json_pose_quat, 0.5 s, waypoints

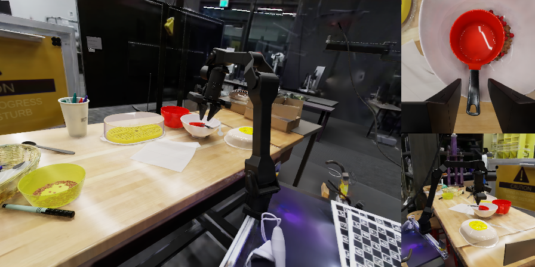R 300 -170 102, 9 14 -99, -49 -86 -17, 31. Camera -37 519 337, 42 -83 -37, -86 -49 13
{"arm": {"position": [0.300, -0.170, 0.102], "rotation": [0.080, -0.963, 0.255, -0.025], "gripper": 0.031}}

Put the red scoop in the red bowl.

{"arm": {"position": [0.301, -0.167, 0.084], "rotation": [0.087, -0.962, 0.257, -0.004], "gripper": 0.000}}
